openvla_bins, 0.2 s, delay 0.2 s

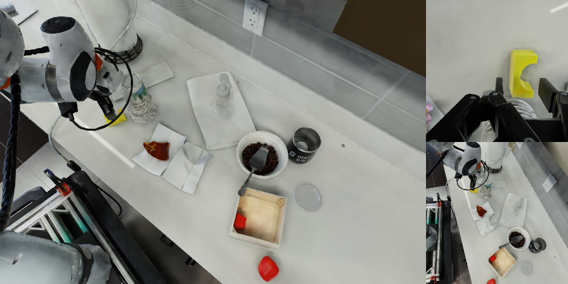R -326 -97 887, 0 44 90, -46 -80 39, 42. Camera 820, 0 -44 -90

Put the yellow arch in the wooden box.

128 131 135 128 128 128 127
